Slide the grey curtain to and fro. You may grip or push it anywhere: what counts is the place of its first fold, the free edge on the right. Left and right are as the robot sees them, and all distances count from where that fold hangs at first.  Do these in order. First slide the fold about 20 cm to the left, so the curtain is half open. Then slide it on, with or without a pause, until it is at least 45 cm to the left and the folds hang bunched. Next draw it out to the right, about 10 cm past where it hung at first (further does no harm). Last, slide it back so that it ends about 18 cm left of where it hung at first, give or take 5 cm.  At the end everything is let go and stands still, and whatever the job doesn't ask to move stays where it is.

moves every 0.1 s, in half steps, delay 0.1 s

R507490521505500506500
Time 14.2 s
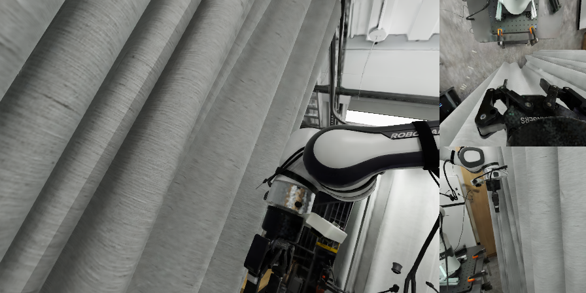C488 R538535366506600498437502423088e628446294

R512480539509500513500
R521468564515498521500
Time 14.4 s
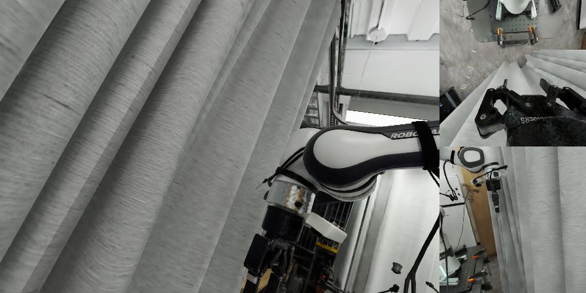C488 R538535367505600499436502423088e628446294

R532458578520496524500
R537454581521496527500
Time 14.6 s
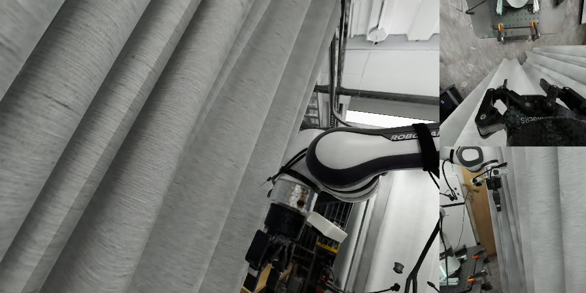C488 R538532373498600503436501423088e629446293

R539452580523496528500
R538454578523494528500
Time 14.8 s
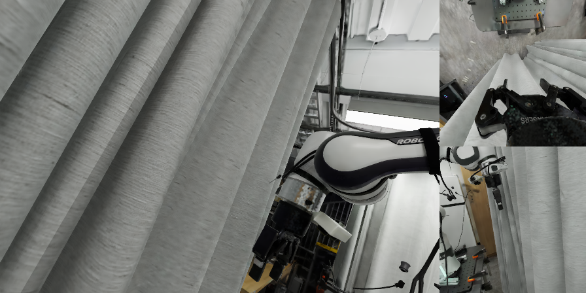C488 R540529378493600507436501424088e631447291

R538454579525494528500
R531466559519494522500
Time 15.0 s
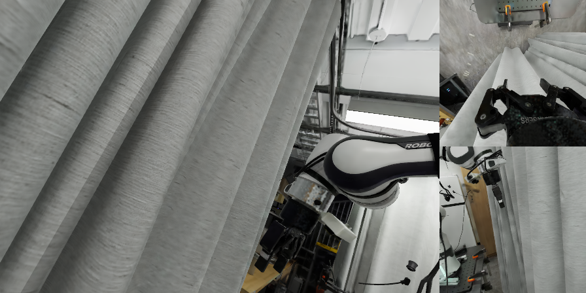C488 R542526385486598512436500423088e634449290

R529466558519494522500
R530464563521494523500
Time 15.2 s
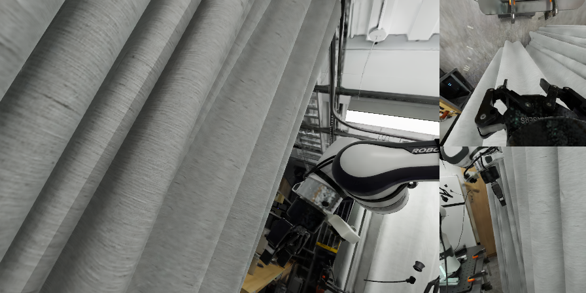C488 R545522391478596518436500423088e637450288

R531460573522494525500
R529468558517496520500
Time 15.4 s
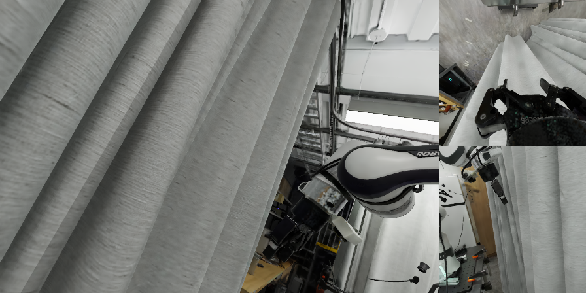C488 R546520395474594521436500423088e638451288

R528466560519496520500
R527464564521496521500
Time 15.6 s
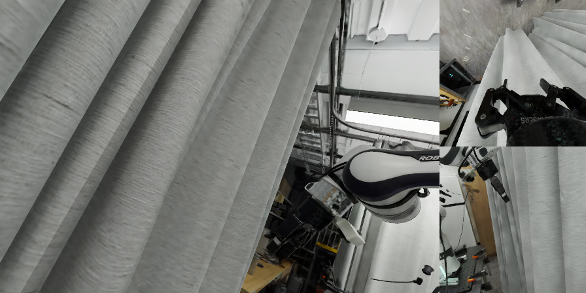C488 R548517402467591526436499423088e640452288

R529460573522494523500
R526468555517494520500
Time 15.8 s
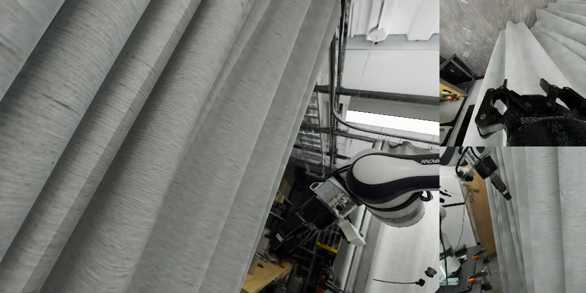C488 R550515406464588530436500423088e641452288

R523466557517494521500
R518460559518494524500
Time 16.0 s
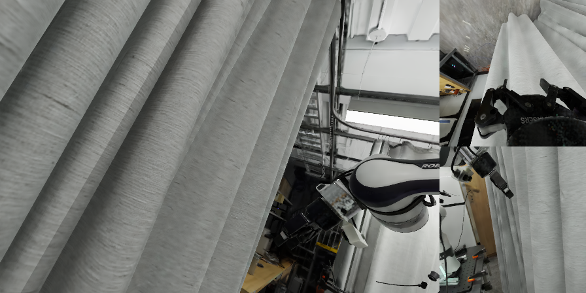C488 R553513411460585534436501423088e642452288

R516454569519492528500
R510462553516492523500
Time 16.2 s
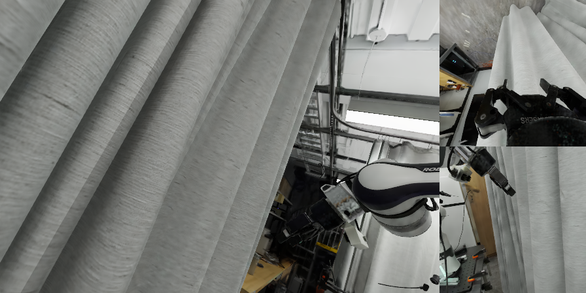C488 R555510418454580539436501423088e644453290

R508460559516492523500
R506454566516492523500
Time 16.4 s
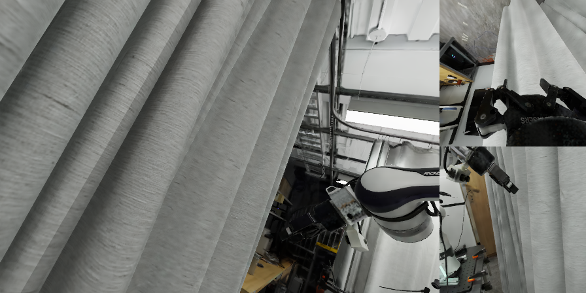C488 R557508422450576542437501422088e646454292

R507448577518492526500
R506456566514494523500
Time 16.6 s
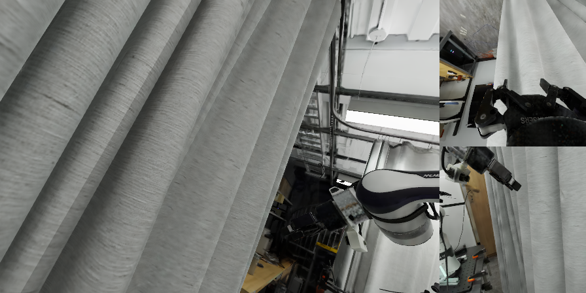C488 R557505426446572544437501422088e648454294

R502458571513494518500
R499458577512494516500
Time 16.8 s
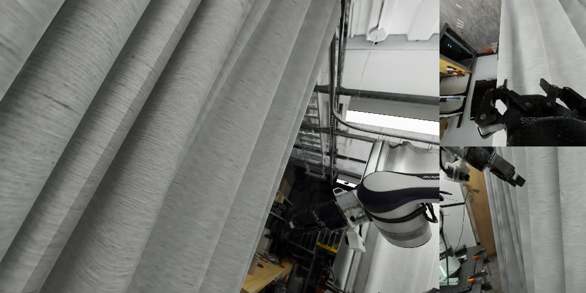C488 R559502432441566547438500422088e650455298

R497456584512494516500
R490458593511496513500
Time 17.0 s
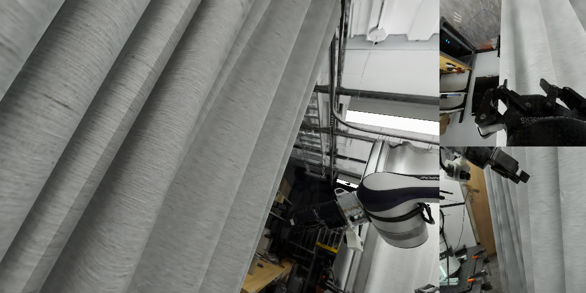C488 R559500435439563548438500421088e651455301

R482460599509496511500
R482468578507496506500
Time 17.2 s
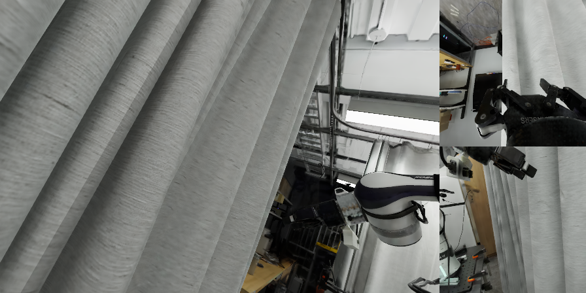C488 R559496443436559549439499421088e652455307

R472474575506498502500
R464476573
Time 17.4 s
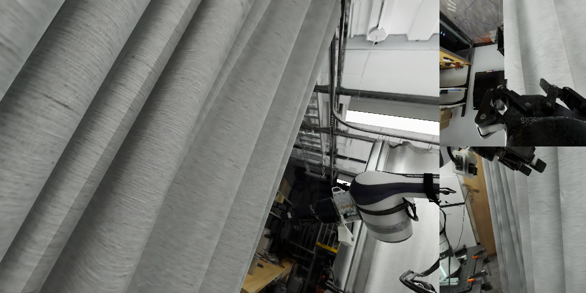C488 R558495446435558549439498421088e651454311

R457482569
R453486563
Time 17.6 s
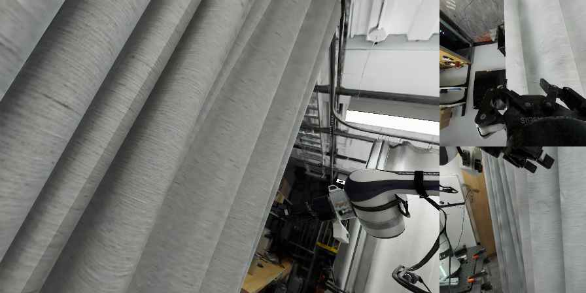C488 R555494451435558549439498421088e649453316

R465490550
R469492543
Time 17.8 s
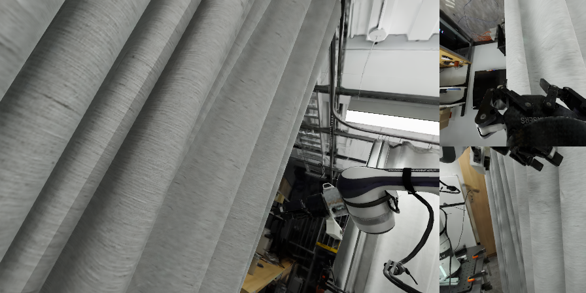C488 R552494455435558549439499421088e646452319

R472492538
R478492533
